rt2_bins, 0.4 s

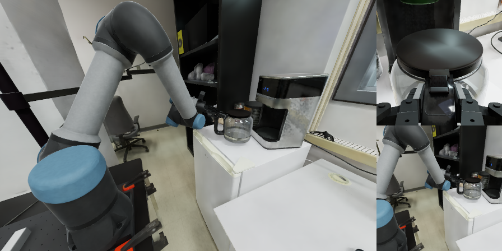R 582 215 177, 76 -54 -36, -58 -81 0, 28. Camera 162 -291 416, 35 84 -42, 91 -41 -7

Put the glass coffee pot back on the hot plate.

0 142 123 139 129 128 128 254
